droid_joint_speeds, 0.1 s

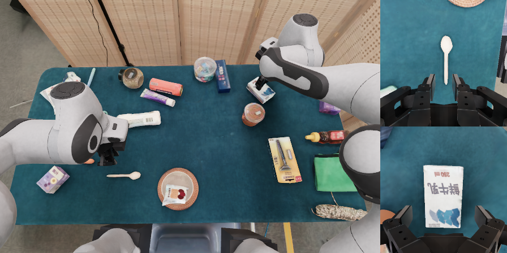R joints 145 -47 -143 -91 -32 126 -74, 692 -311 85, 0 0 -100, 66 -75 -1, 85. L joints 4 -19 -2 -159 -1 126 43, 309 261 157, -24 0 -97, -97 -7 24, 25. Camera 173 -16 854, 36 3 -93, 7 -100 -1

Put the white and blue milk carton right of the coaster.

[0.10, -0.13, -0.09, 0.04, -0.08, 0.10, 0.14, 0.00, 0.00, 0.00, 0.00, 0.00, 0.00, 0.00, 0.00, 0.71]
